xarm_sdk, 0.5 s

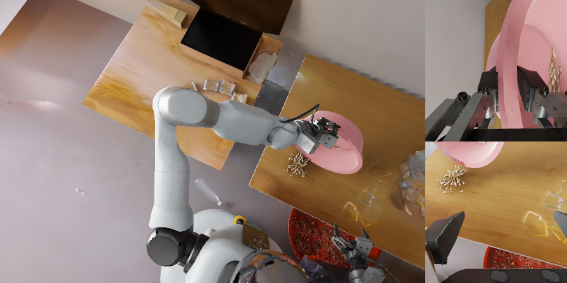R 291 -338 196, 77 21 -60, 27 -96 0, 98. L 574 -134 328, 53 -67 -52, -70 0 -72, 22. Camera 109 138 1314, 22 11 -97, 44 -90 -1
right.set_servo_cartesian([291.4, -338.4, 196.3, 179.8, -53.4, 15.6])
right.set_gripper_position(850)
left.set_servo_cartesian([573.6, -133.8, 327.9, -125.8, -27.8, -122.8])
left.set_gripper_position(189)

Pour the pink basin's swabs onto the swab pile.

left.set_servo_cartesian([530.3, -127.5, 329.0, -117.9, -25.1, -132.3])
left.set_gripper_position(0)
